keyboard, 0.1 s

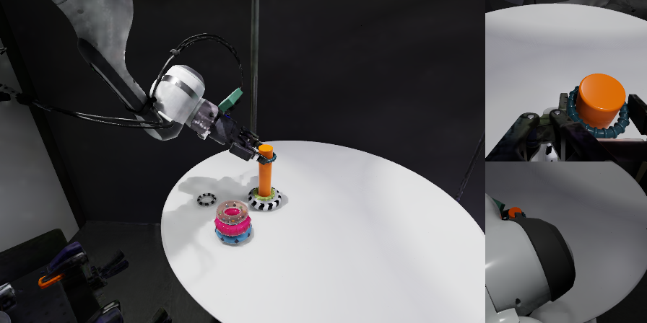R 61 331 640, 85 51 -16, -17 -2 -98, 63. Camera 500, -1 48 88, 100 1 0

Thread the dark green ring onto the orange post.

> a1 f13 w1 x40
